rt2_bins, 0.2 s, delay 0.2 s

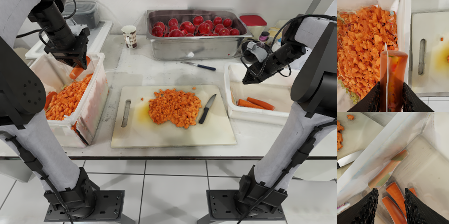R 408 -318 127, 29 30 -91, 57 -82 -9, 36. L 366 274 223, 17 0 -99, -5 -100 0, 26. Camera -82 -2 562, 61 -1 -79, -1 -100 1

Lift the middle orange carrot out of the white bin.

0 134 111 120 116 126 143 160 129 150 127 137 130 130 255
